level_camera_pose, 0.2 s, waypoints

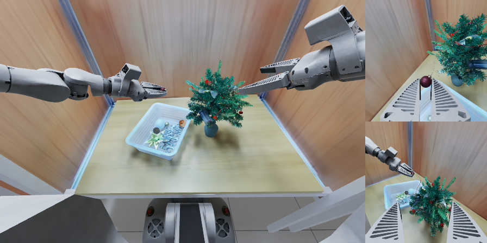R 214 228 406, -52 57 63, 69 -14 71, 119. L -100 391 601, 71 44 55, 52 20 -83, 26. Base. Head 0 45. Camera 679, -1 70 71, 100 1 0
R553557352448557563569486571119 L475598400571544555552520417026 B500500500 E500500

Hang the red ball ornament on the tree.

R554557352448558563569485571119 L479594403576533556552520417015
